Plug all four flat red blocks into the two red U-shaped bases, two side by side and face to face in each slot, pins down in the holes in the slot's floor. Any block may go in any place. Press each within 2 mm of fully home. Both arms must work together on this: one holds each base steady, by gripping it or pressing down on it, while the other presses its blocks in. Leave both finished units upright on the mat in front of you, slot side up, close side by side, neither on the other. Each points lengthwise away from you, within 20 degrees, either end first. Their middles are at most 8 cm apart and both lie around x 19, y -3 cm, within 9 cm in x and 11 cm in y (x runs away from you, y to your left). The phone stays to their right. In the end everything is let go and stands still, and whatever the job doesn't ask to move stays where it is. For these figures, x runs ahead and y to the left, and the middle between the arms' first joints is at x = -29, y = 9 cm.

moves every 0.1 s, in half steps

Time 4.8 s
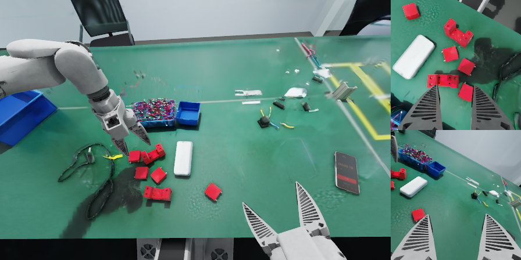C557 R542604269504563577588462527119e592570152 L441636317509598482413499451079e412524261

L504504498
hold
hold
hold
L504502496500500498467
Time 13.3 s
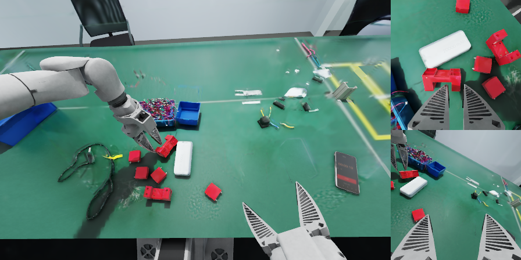C557 R542604269504563577588462527119e592570152 L455647323521597484445498416035e421529261

L506536492
L508522496
L506516500
L506516498
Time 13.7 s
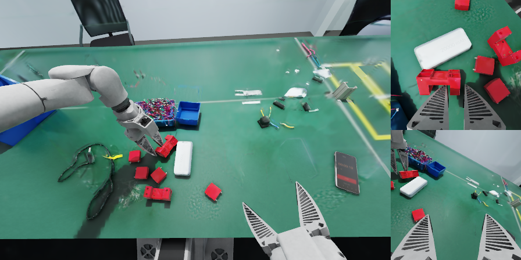C557 R542604269504563577588462527119e592570152 L456651322521596484445498416036e422533261

L506516498
L502510498
L502510500
L502510500
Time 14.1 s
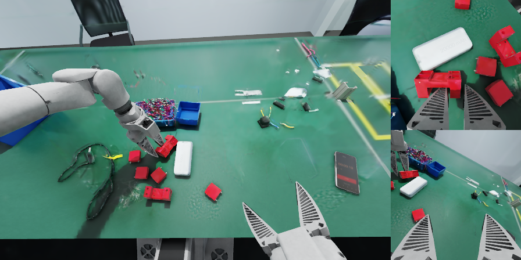C557 R542604269504563577588462527119e592570152 L457653322522596484445498416036e422534261

L502512500
L502512500
L502512500
L502506500500500500463
